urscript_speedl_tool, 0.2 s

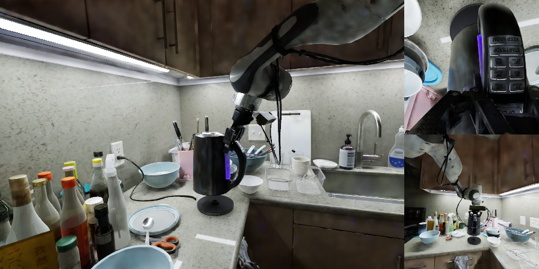R 95 167 727, -34 92 19, -52 -2 -85, 41. Camera 419, -1 15 99, 100 4 0

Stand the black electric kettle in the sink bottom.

speedl(in_tool([0.049, -0.090, -0.181, 0.19, 0.00, 0.41]), a=5)
rq_move(253)
